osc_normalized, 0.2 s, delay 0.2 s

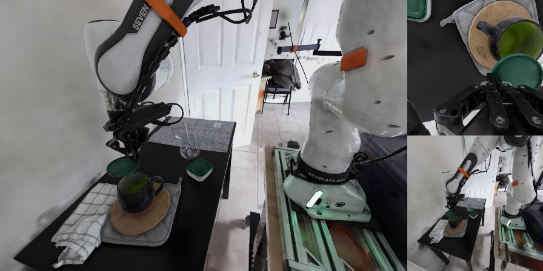R 545 126 169, 8 5 -100, 22 97 6, 2. Camera 208 414 479, 28 -80 -54, -95 -30 -4

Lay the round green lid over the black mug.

[0.001, 0.000, 0.003, 0.000, 0.000, 0.000, 1.00]
